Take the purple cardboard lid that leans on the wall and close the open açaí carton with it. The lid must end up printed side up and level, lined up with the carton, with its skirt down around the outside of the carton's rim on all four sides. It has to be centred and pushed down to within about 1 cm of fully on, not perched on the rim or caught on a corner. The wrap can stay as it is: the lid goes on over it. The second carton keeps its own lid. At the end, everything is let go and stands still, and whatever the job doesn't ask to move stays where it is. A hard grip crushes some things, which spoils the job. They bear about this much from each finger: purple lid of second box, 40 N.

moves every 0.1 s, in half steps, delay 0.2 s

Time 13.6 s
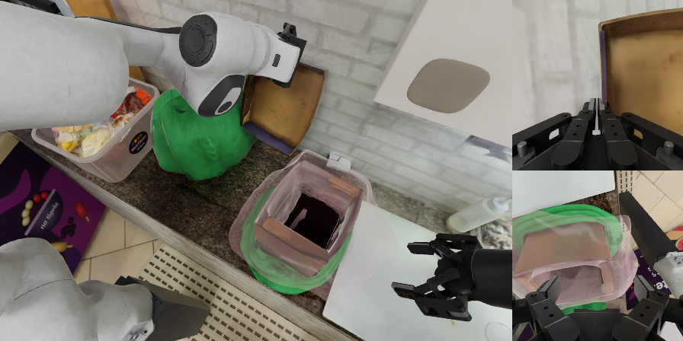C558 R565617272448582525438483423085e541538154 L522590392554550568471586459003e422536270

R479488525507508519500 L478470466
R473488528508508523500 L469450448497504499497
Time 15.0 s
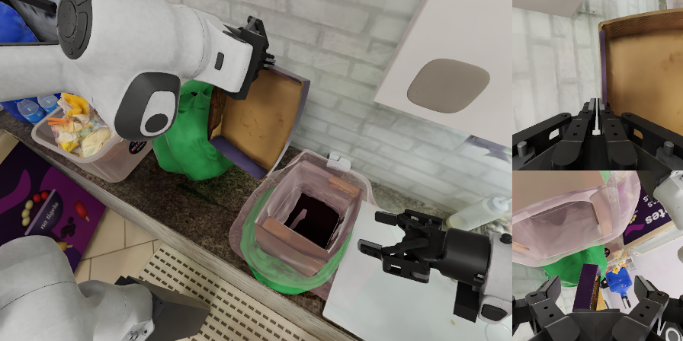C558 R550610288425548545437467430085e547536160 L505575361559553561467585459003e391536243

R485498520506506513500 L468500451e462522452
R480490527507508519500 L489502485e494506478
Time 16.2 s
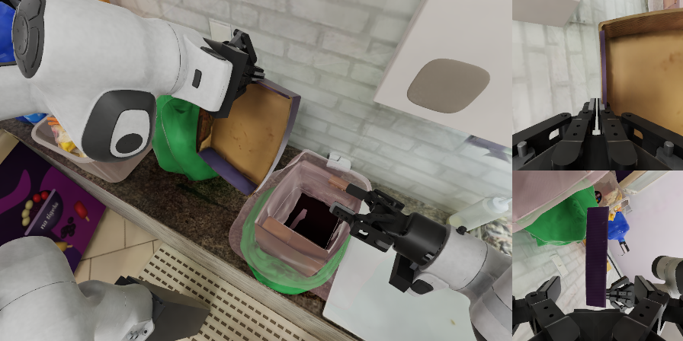C558 R538603301421511560442453433085e551534167 L500576352559554559465584458003e384539235

R492494511503504507500
R491496509503504507500
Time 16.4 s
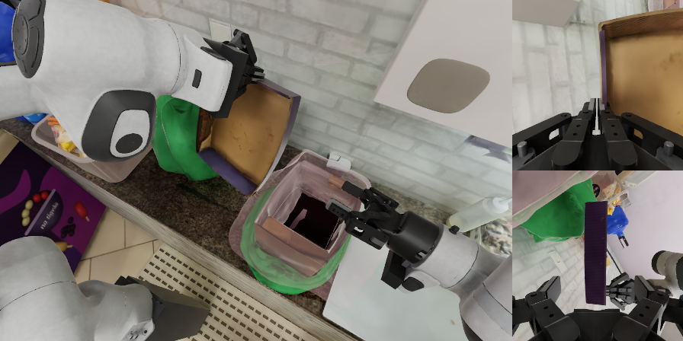C558 R536602303422506562444451433085e552534169 L500576352559554559465584458003e384539235

R490496511502504508500
R492498511503502505500
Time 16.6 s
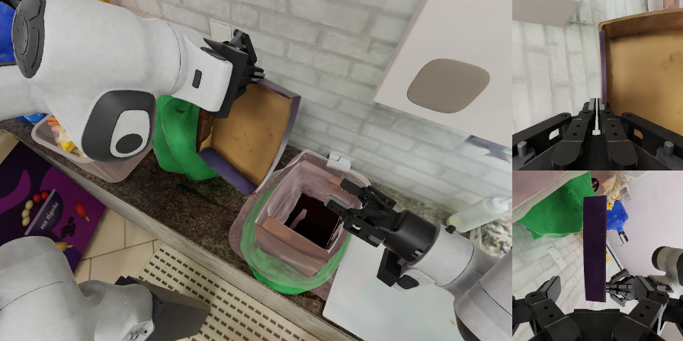C558 R535602304422503563444450434085e552534169 L500576352559554559465584458003e384539235

R496500506
hold
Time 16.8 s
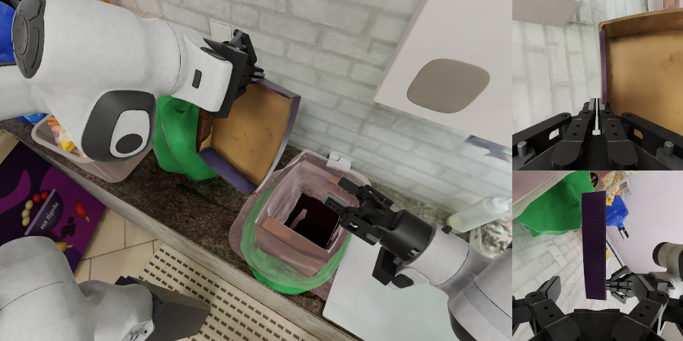C558 R534601305423501564445449434085e552534170 L500576352559554559465584458003e384539235

hold
hold
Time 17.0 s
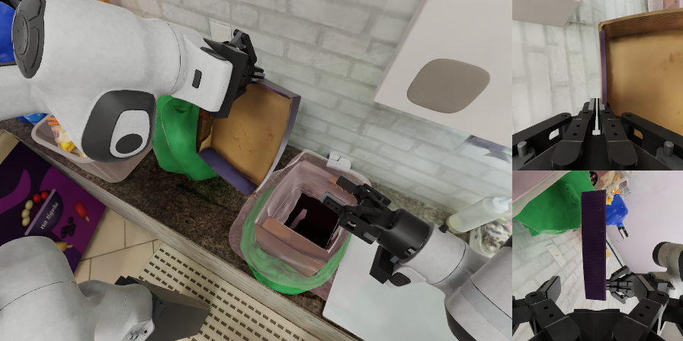C558 R534601305423500564445450434085e552534171 L500576352559554559465584458003e384539235

R477508517
R454516533501500502500
R458516529
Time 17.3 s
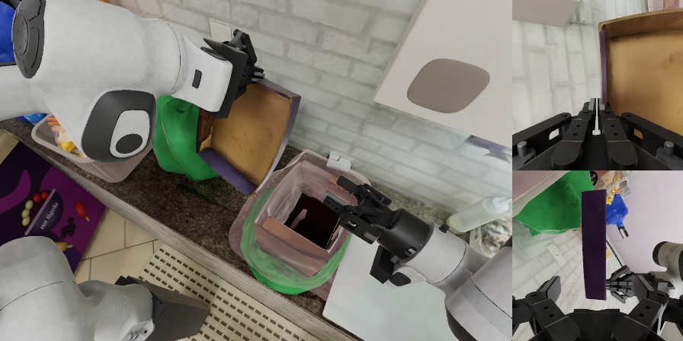C558 R534601305423500564445450434085e552534171 L500576352559554559465584458003e384539235

R463516529503500501500
R461512529
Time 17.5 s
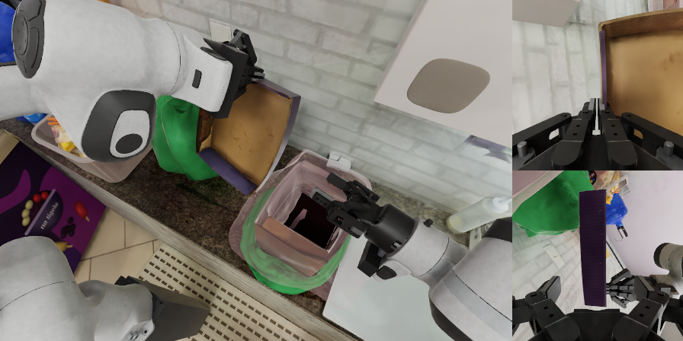C558 R528603309423499564445449433085e552534175 L500576352559554559465584458003e384539235

R461514525
R459516530
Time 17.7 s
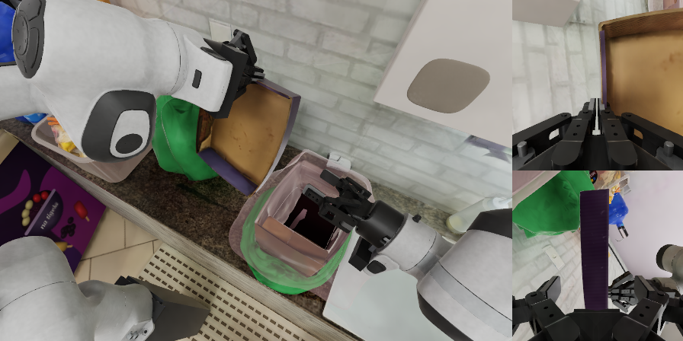C558 R526604311423498564446450433085e551533178 L500576352559554559465584458003e384539235

R465508530503502501500
R461514525
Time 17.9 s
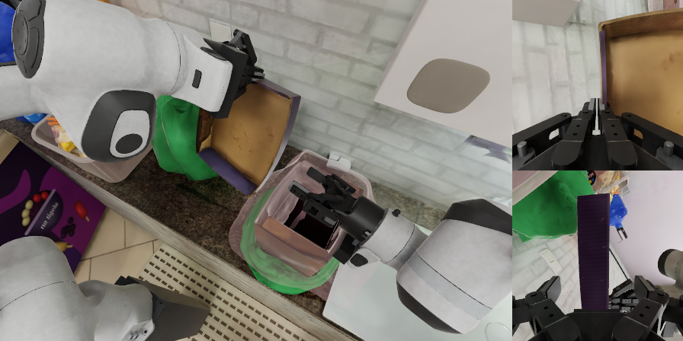C558 R521606314422498563446450432085e551533182 L500576352559554559465584458003e384539235

R465512525
R479496525
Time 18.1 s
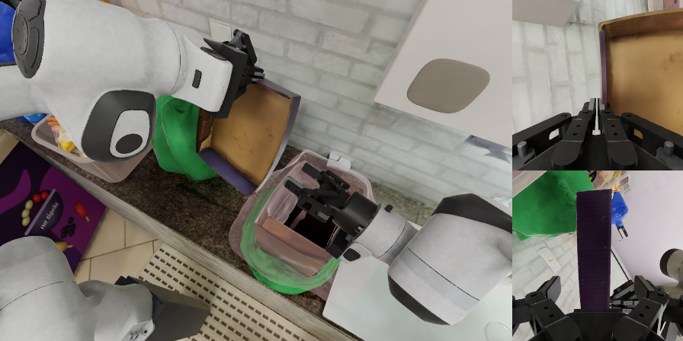C558 R517607317423497563446450432085e550533185 L500576352559554559465584458003e384539235

R472494524
R471502523
